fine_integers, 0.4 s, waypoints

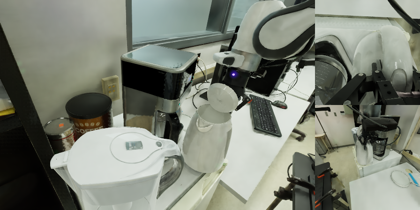R 509 -15 317, 1 14 -99, -99 15 1, 33. Camera 430 525 650, 46 -70 -55, -80 -59 7
50892,-1545,31709,-19777,23002,1552,3309

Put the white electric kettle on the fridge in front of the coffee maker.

51935,-1732,32020,-19512,23037,1490,2
